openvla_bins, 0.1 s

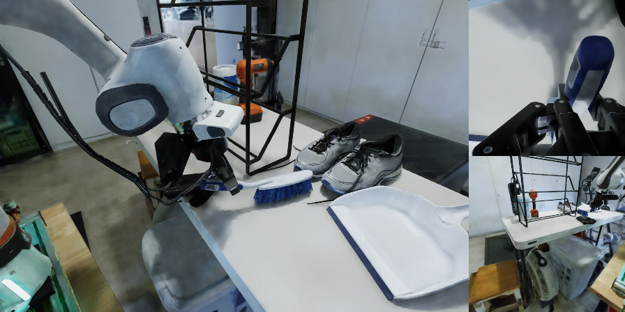R -5 71 574, 35 73 59, -33 -49 80, 24. Camera 440, -2 -85 -53

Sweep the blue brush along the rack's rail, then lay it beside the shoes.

128 128 128 128 128 128 184
